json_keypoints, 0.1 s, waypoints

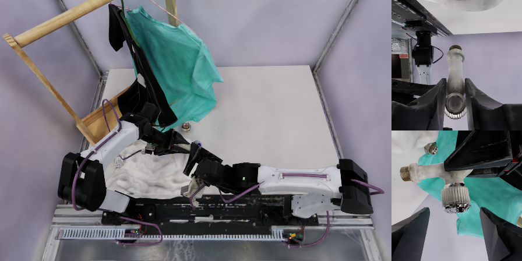R 178 29 221, 61 55 -57, 11 65 75, 65. L 210 78 174, -11 -70 -71, 99 -16 0, 23. Camera -164 7 970, 49 4 -87, 1 -100 -4
{"right": {"points": [104.5, -36.8, 289.2, 173.4, 1.5, 189.2, 182.4, 57.2, 253.1]}, "left": {"points": [222.9, 162.1, 258.4, 230.7, 74.8, 173.6, 188.5, 81.5, 173.6]}}

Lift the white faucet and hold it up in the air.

{"right": {"points": [122.5, -79.5, 293.5, 169.0, -27.3, 186.8, 197.6, 16.3, 255.5]}, "left": {"points": [221.4, 181.7, 278.9, 223.8, 96.0, 193.7, 194.8, 100.4, 193.5]}}
